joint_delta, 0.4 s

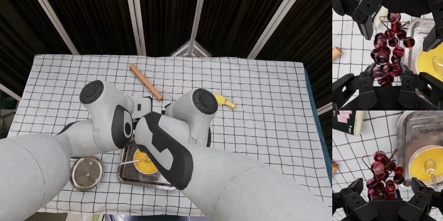R joints 22 6 4 -141 38 154 48, 460 -7 130, 6 34 -94, -98 19 0, 85. L joints 6 9 -27 -140 -32 154 52, 475 46 118, 6 -33 -94, -100 -4 -5, 39. Camera 250 -26 858, 36 0 -93, 4 -100 2

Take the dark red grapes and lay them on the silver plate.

R495458489491472469519499 L500500499499498499502462
